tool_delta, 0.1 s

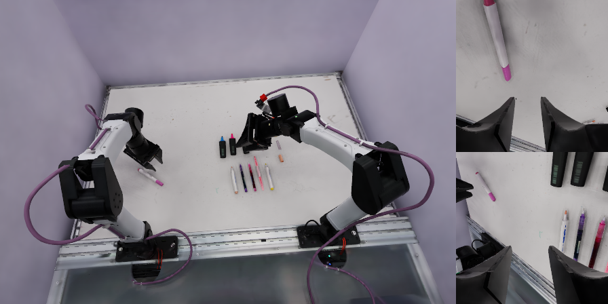R 40 736 435, -71 67 21, 70 70 11, 45. L -280 803 398, -2 100 5, 57 -3 82, 31. Camera 889, -2 87 48, 100 2 0

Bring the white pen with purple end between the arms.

R498485494505500500501 L513480507504495497501
